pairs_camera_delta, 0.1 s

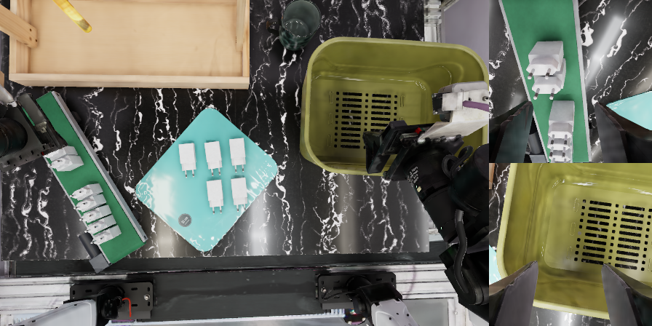R 236 -48 469, -10 -77 63, 99 -10 4, 57. L -386 -33 551, -21 -22 95, 90 -42 10, 56. Camera 741, 4 -1 -100

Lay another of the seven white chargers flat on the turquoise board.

R: position x=+0 y=+0 z=+0 grip=-1 | L: position x=-13 y=+1 z=+8 rotation rx=-3.8 ry=+5.3 rz=+0.4 grip=+1
